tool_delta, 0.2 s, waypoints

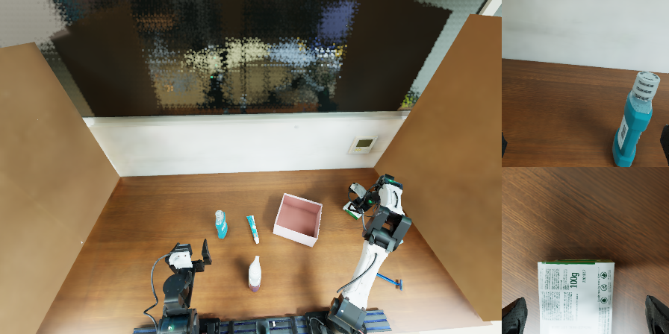R 546 851 559, -21 93 31, 79 -3 61, 76. L -211 707 294, -6 10 99, 99 -12 7, 98. Camera 897, 1 71 70, 100 -1 0

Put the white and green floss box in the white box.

R499491531504503504499 L500500500
